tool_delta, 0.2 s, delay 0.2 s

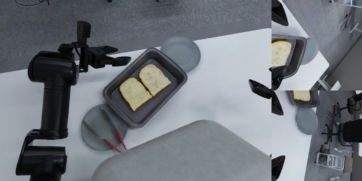R 448 652 287, -39 59 71, 88 1 47, 92. L -42 712 404, 78 49 39, 61 -45 -66, 92. Camera 873, 0 95 32, 100 0 0

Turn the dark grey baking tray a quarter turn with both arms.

L479511566504465508500
